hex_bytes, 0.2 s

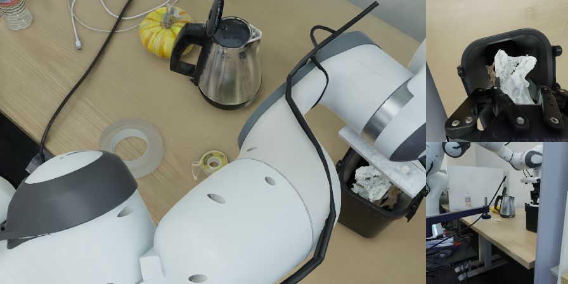R 291 816 400, -1 100 1, -67 -1 74, 53. Camera 965, 0 88 48, 100 0 0

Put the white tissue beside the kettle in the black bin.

802801869800800800D93
